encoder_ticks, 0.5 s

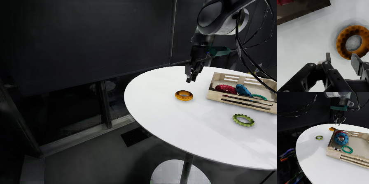R joints 1 32 -2 -94 9 127 -12, 696 17 83, 4 12 -99, -13 99 11, 42. Camera 284 561 360, 77 -43 -47, -51 -86 -4
2064,2408,2023,973,2148,3497,1910,42

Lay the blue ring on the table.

2019,2200,2009,751,2177,3557,1838,42
